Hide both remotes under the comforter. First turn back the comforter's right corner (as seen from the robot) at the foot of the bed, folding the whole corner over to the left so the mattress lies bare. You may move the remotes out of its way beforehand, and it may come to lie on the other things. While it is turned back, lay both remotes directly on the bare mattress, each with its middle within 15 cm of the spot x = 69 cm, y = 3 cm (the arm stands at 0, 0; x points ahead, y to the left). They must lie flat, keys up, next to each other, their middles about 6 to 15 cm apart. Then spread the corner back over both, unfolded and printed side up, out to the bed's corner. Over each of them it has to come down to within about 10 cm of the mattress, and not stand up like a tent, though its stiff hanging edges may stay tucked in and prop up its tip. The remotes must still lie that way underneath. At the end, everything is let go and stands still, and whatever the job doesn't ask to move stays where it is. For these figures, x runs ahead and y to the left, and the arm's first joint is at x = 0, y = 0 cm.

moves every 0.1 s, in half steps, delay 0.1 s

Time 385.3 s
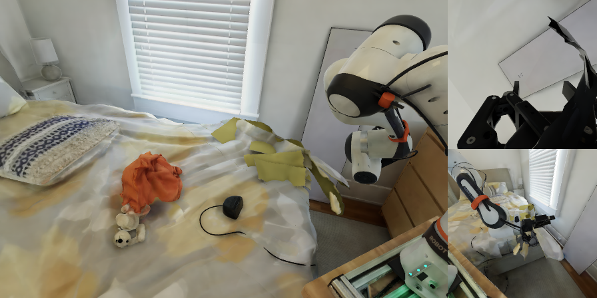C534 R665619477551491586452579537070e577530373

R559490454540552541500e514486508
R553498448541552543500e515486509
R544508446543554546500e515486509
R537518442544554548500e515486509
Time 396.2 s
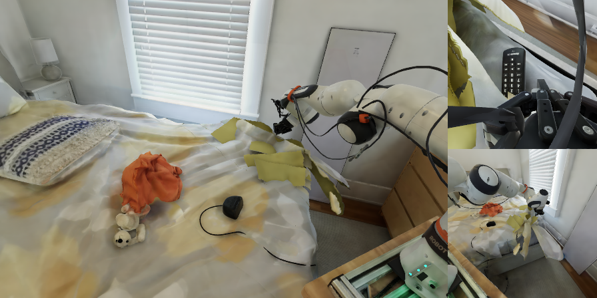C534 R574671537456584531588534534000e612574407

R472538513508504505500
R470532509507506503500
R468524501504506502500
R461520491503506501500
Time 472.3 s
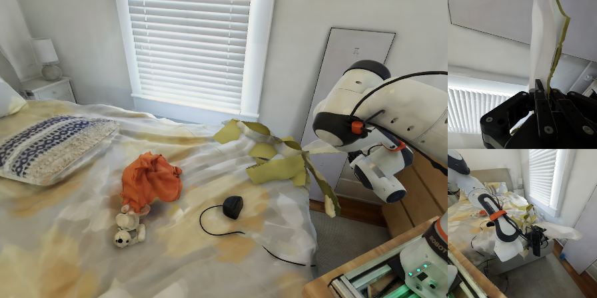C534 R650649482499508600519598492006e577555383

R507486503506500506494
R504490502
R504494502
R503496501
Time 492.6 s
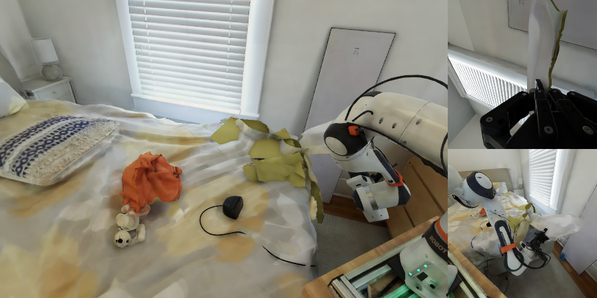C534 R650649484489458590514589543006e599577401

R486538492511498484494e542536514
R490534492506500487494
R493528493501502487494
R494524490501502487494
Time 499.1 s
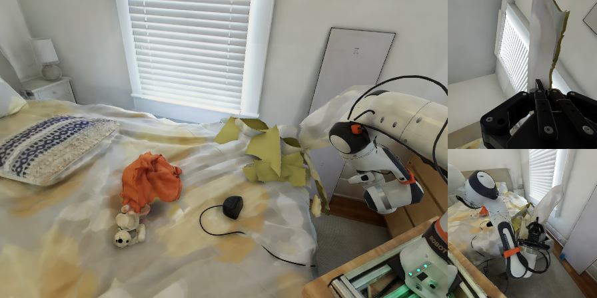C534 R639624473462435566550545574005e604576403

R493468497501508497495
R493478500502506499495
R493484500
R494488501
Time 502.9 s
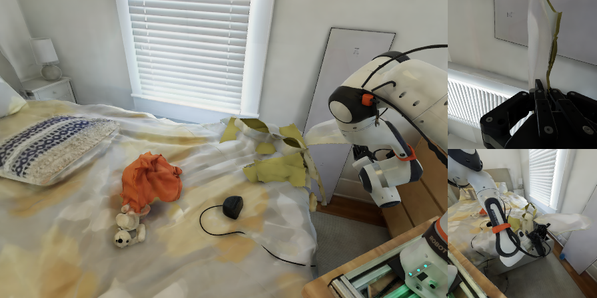C534 R655636484501479598517596521006e594549397

R500502514488494515494
R497496511495494510494
R497492511498494508494
R497492511500494507494
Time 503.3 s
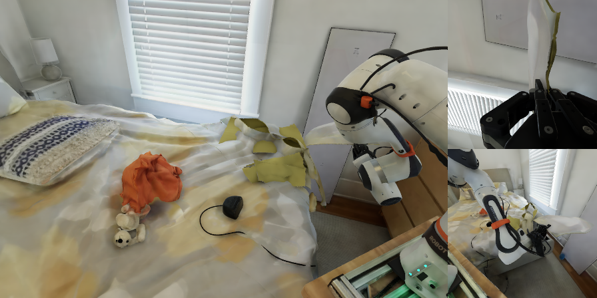C534 R655638485503485599512598514006e591548395

R497492511500494504494
R497490511500492504494
R497492511500494504494
R494494509501494502494
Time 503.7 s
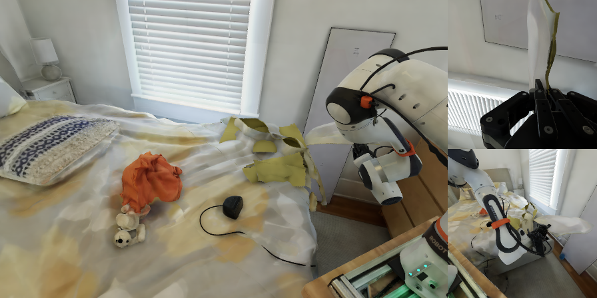C534 R656638485502486599510598514006e591548395

R493496507
R492500505
R490500504
R490498504
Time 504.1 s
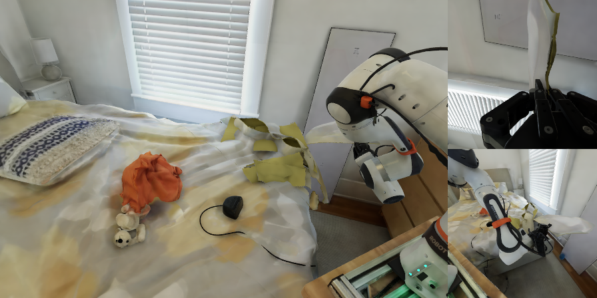C534 R656637485502486599509599514006e591548395

R490498504
R490498504
R490498504
R490498504
R490498504
R489514502499498503494
R488528500498498504494
R488544500494498506494
R487556499492500505494e483540496
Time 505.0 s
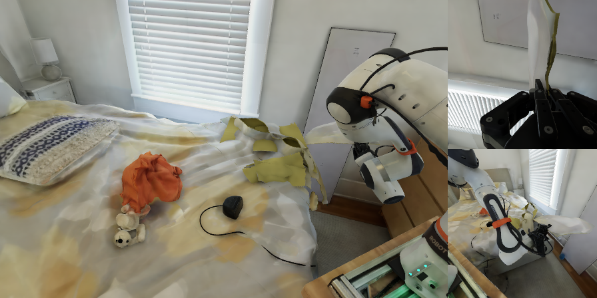C534 R656638485501487599508599513006e591548395

R488564500492500505494e481548496
R489566502492500505494
R491568501493500504494
R492568503495500503494
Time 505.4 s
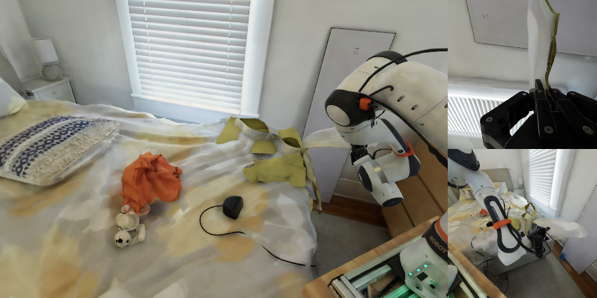C534 R655645484502493600504600507006e590550395

R493566504495500503494e480566494
R497562507e481566493
R499556510499502503494
R498552508
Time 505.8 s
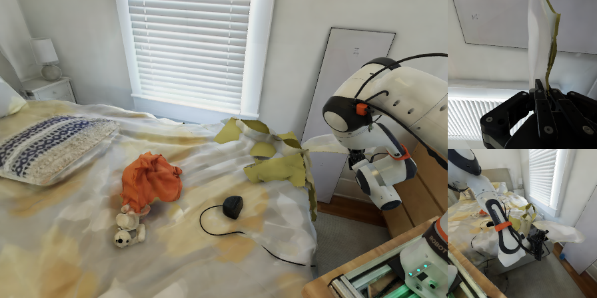C534 R654652483502498600502600502006e589554395

R501550509
R502548511503502501494e487564494
R503548512e490564495
R503548512503502501494
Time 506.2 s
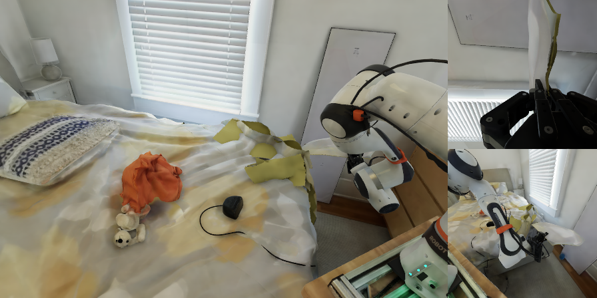C534 R654657483502499600500600501006e589558395

R502550511
R502552511500502500494
R501554509
R501556509
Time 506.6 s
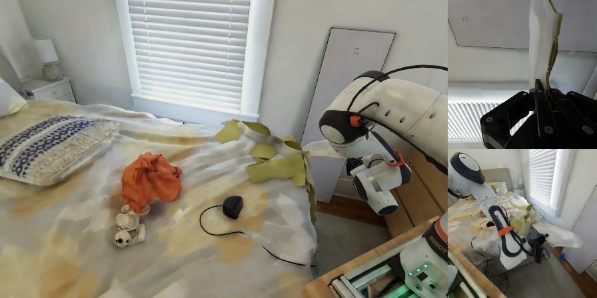C534 R655661484501500600498600500005e589562395

R501554509
R501554509502502499495
R500552507
R500550507
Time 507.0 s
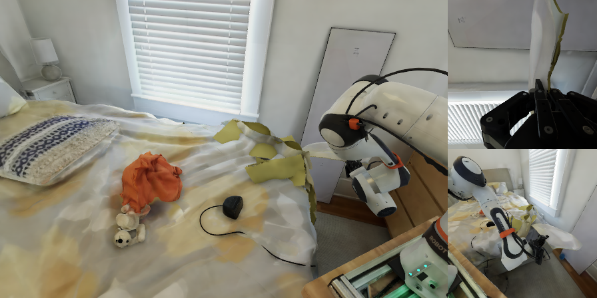C534 R655665485501501600497600499005e589565396

R499548506
R499548506
R500550504500502496495
R500550504
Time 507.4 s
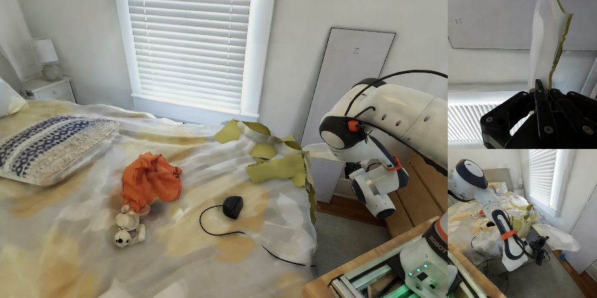C534 R655667485501501600496600499005e590567396

R499544503
R499540503
R498536501
R498534501501504494495
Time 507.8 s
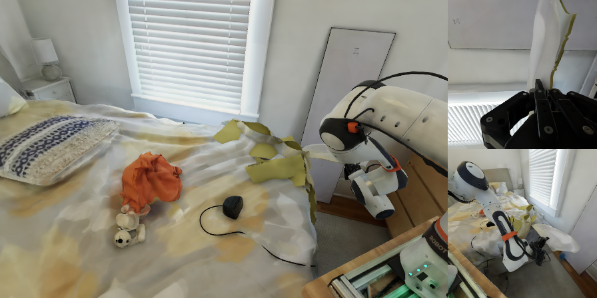C534 R655669485501501600495600499005e591569397

R498532501501504494495
R498532501501504494495
R500530500501502494495
R500530500501502494495
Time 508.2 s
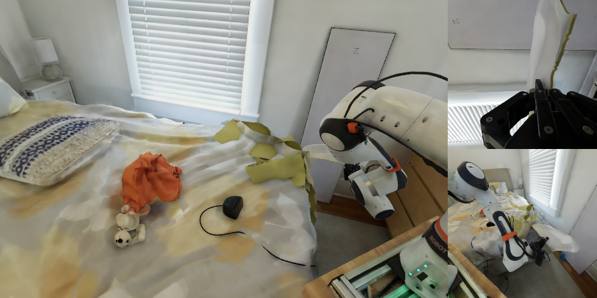C534 R655670485501502600495600498005e591569397

R500530500501502494495
R500528500501502494495
R500528500501502494495
R500528500501502494495
R500528500501502494495
R500528500501502494495
R500528500501502494495
R500528500501502494495
R501528502501502494495
R501528502501502494495
R501528502501502494495
R501528502501502494495
R501528502501504494495
R502528503501504494495
R502528503501502494495
R502528503501502494495
R502528503501502494495e510522505
R504528502501502494495e511522507
R505528504501502494495
R505526504503502493495
R505526504503502493495
R505524504503502493495
R505524504502502492495
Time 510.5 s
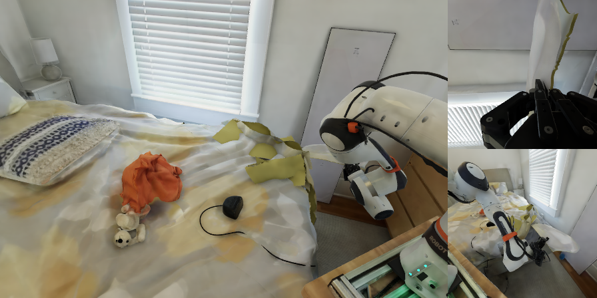C534 R655670486502502600494600498005e592569397

R505524504502502492495
R505524504502502492495
R505524504502502492495
R505524504502502492495
R506524506502502492495
R506524506502502492495
R506524506502502492495
R506524506502502492495
R506524506502502492495
R506524506502502492495
R506524506502502492495
R506524506502502492495
R506524506502502492495
R506524506502502492495
R506524506502502492495
R508524505502502492495
R508524505502502492495
R509524506502502492495
R509524506502502492495
R509524506502502492495
R508524505502502492495
R508524505502502492495
R508524505502502492495
R508524505502502492495
R509524506502502492495
R509524506502502492495
R509524506502500492495
R508524505501500490495
R508524505501500490495
R508524505499500491495
R509524506499500491495
R509524506499500491495
R509524506501500490495
R509524506501500490495
R509524506501500490495
R509524506501500490495
R509522506501500490495
R509522506501500490495
R510522508501500490495
R510522508499500491495
R510522508499500491495
R510524508499500491495
R510524508499500491495
R509524506499500491495
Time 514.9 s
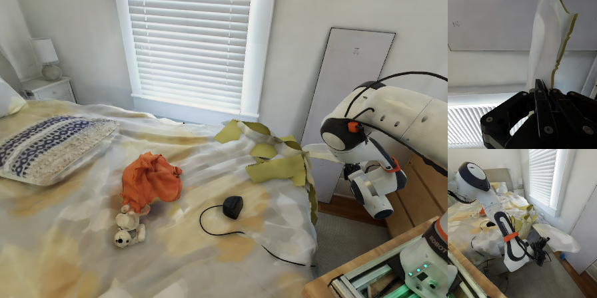C534 R656670487502501600494600499005e593569398

R509524506499502491495
R509524506499502491495
R509524506499502491495
R509524506499502491495
R509524506499502491495
R509524506499502491495
R509524506499502491495
R509524506499502491495
R509524506499502491495
R509524506499502491495
R509524506499502491495
R509524506499502491495
R505508504500500493495
R503490501
R498474497500500496495
R493460493499500498495
R488452489
R484446486497500502495e460458471
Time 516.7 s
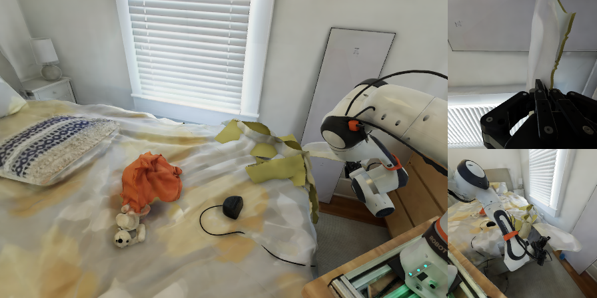C534 R657667487502501600494600499005e592567397

R477452482493500507495e453454463
R469460477489502509495
R463480471483506515495
R460496471479508520495
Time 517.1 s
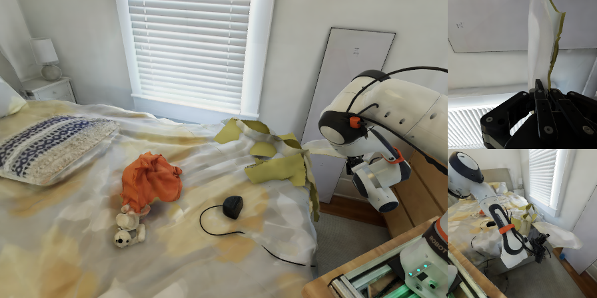C534 R655661485503504600490599496005e587561394

R462508474478510521495e473446468
R467512478479510520495e476456470
R469516481481512519494
R471518483484512520494
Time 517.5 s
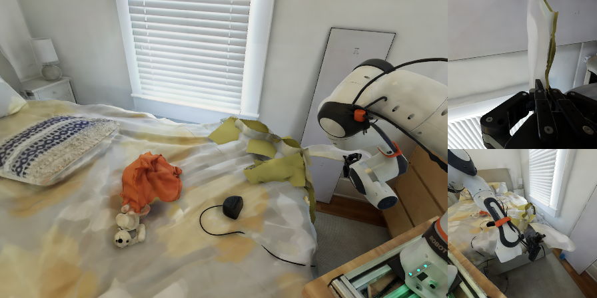C534 R650664480505518598481597484006e583553389

R474516485484512520494
R475516487484512520494e492470484
R476514489484512520494e492472484
R478514490486512518494
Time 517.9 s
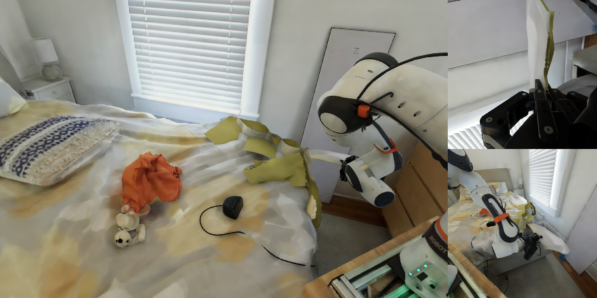C534 R647668476508528596472593475006e582549387

R480512491486512516493
R480512491485512514493
R481512493487512513493
R480514491487510513493
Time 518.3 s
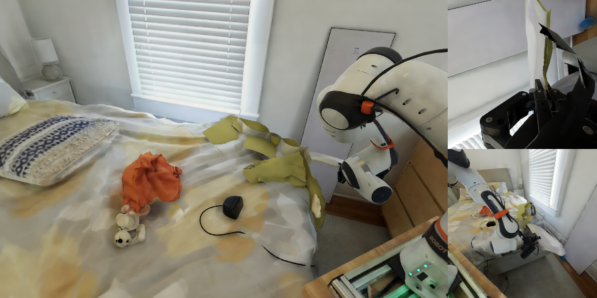C534 R644670474510537592464588469006e581546386

R480516491489508512493
R480518491487508510493
R480520491487508510493
R480522491487508510494
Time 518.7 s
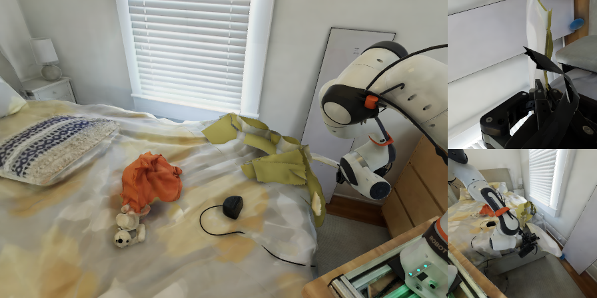C534 R643672472511543590459584465006e582542385

R484518493491506508494
R487516499494506506494e525482517
R491512501496504505494e522486517
R492512503
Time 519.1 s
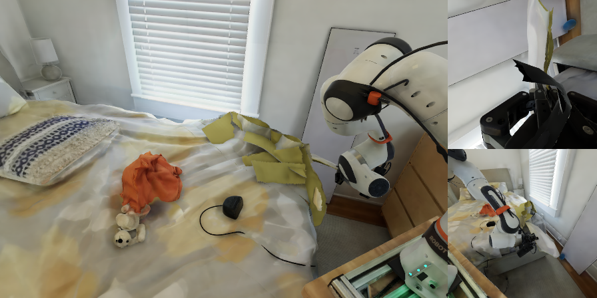C534 R641673471511547588455581462006e583540385

R493510504
R493510504
R493508504
R495506503
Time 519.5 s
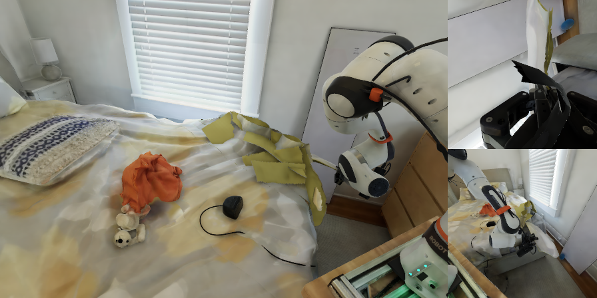C534 R641673471511548587454580462006e584539386

R496504505
R496504505
R496504505
R496504505
R496504505
R496504505
R496504505
R496504505
R496504505
R504510514490506499494
R513518520480514503494
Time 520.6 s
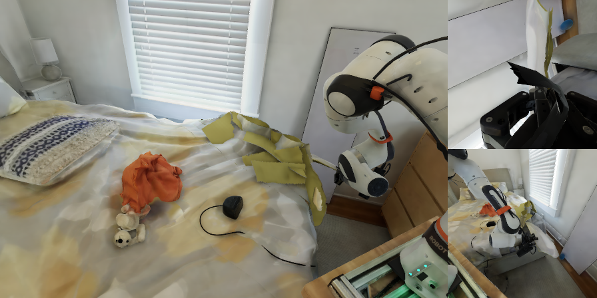C534 R641674471511548587453580462006e586538387

R513524520469518507494
R511528517461520510494e613444559
R505528511462518512494e635440564
R499526503469512510494
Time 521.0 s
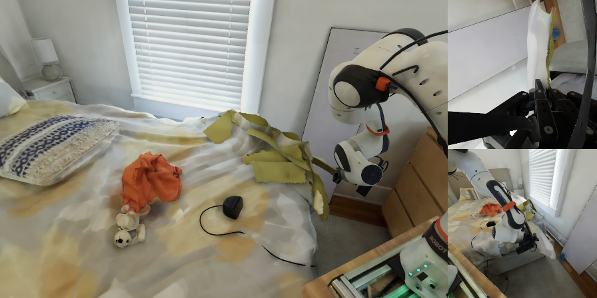C534 R642677471517561577446572456006e592534390

R494520499472508508494
R487524491475504506494
R478530483475502506495e552496522
R470536479476502508495e546504521
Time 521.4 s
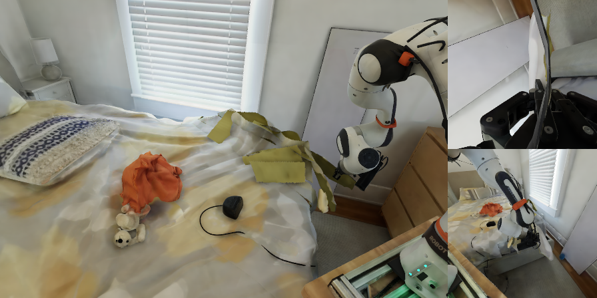C534 R644677473519571567439562451005e608527397

R470536479480500506495
R473532479484500505495
R473530479489498502495e511510510
R473530479491498501495
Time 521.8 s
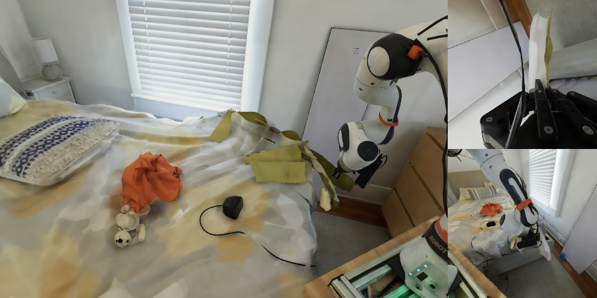C534 R643678472518576562436557448005e615526399

R473530479493498500495
R474530481493498500495
R474530481
R474530481
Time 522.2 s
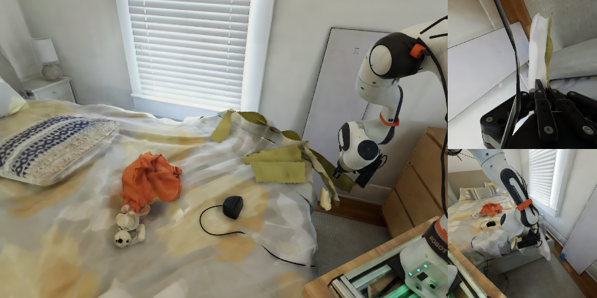C534 R643678472518577561436557448005e616525399

R474530481
R474530481
R474528481
R474528481
R474528481
R474528481
R474530481
R474528481
R474528481
R474528481
R474528481
R474528481
R500500500500500500495
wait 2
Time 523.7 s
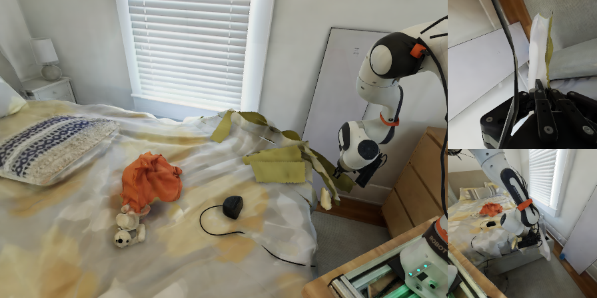C534 R644678473518577561436557447005e617525399

R494506494
R489512490
R487518487
R487518487
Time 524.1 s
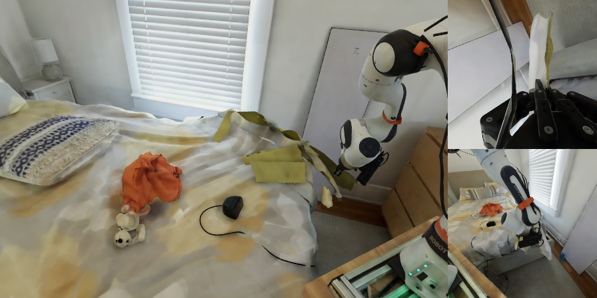C534 R645676474518576562436557448005e618524399

R487518487
R487518487
R487518487
R487518487
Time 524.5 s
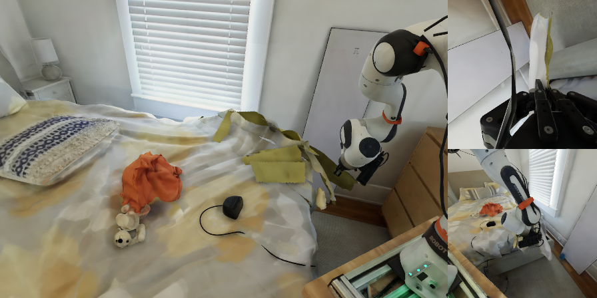C534 R645676474518577562436557448005e618524399

R488518489
R488518489
R488518489
R492508495511492491495
R498498501523484483495
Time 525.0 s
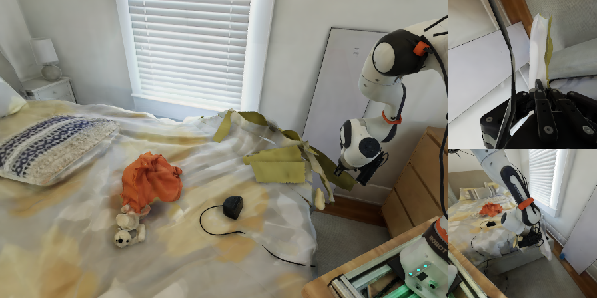C534 R645676474518577562436557448005e618524399

R500486504535478476495e472500489
R500476504541476472495e465502489
R503464505543474471495
R503452505542476469495
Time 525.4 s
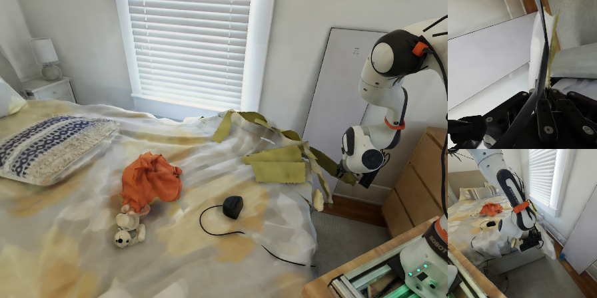C534 R647674476519564574447570452005e616524398

R503444505541476467495
R503440505539478468495
R501438506539478468495e425526481
R503440508539478468494e416540482
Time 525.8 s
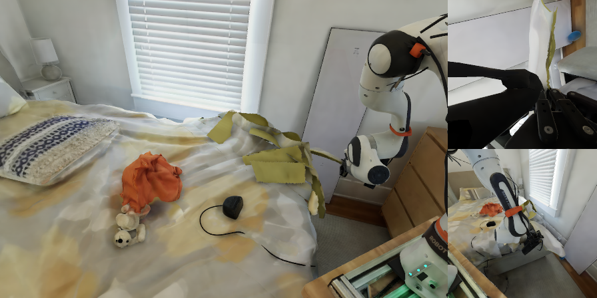C534 R649666478517546587463585463006e612524397

R503442508541478467494
R501444506544476468494
R499444503537480465494
R497442502529484463494e407554471
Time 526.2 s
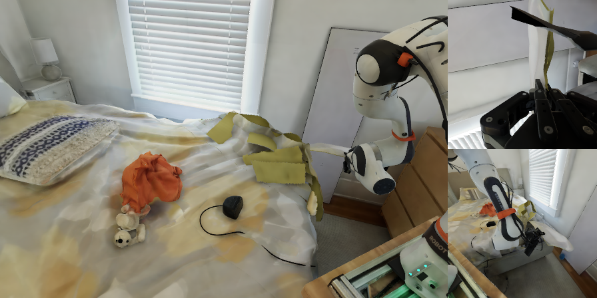C534 R650657479513527595479595476006e604527395

R493438497522490463494e402540457
R489434493521492461494
R485432488518492461494
R487430487518492461494
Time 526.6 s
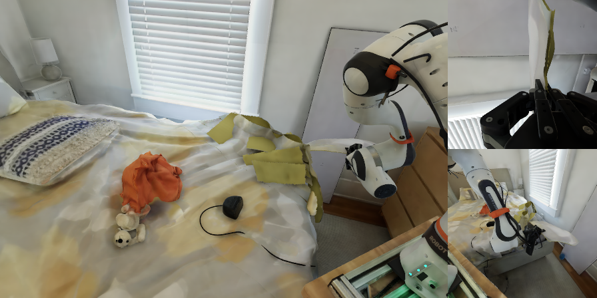C534 R649650479513517598495599484006e595530391

R491426489518494461494e430518449
R494422490521496461494e432518448
R494420487521496461494
R495420484521494461494
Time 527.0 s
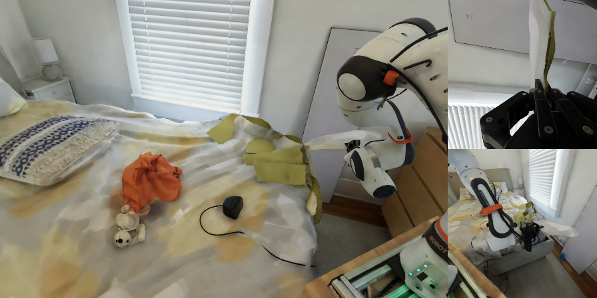C534 R646642478512510599513599489006e588530385

R498420485519494460494
R503418486519496460494
R510432489519498469494
R515448490515500479494e471516476
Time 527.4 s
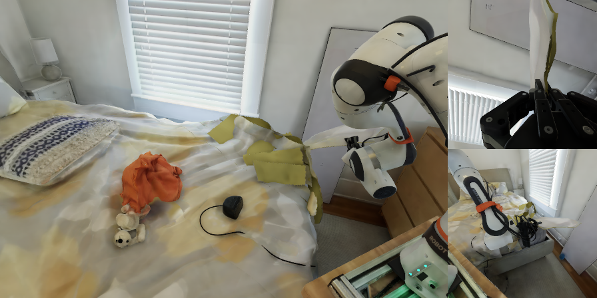C534 R643635476510503599529596494006e583529380

R519460493513500487494
R523466495511502491494
R525468494511502491494
R526470496511502491494
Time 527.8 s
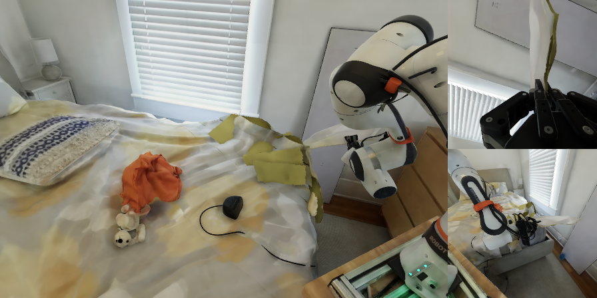C534 R642632476510501600533594496006e582529378

R523476495508502495494
R519486493505502497494
R518496491
R515500490
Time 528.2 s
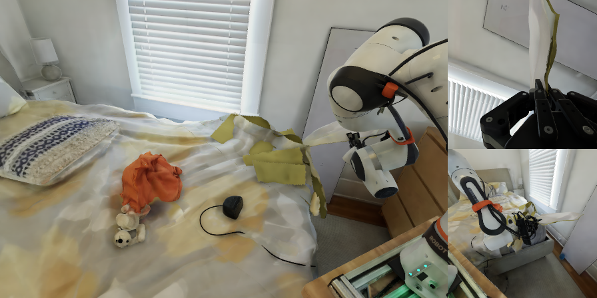C534 R643629476509496600536593501006e580531377

R515504493
R515504493
R513504494
R513502494
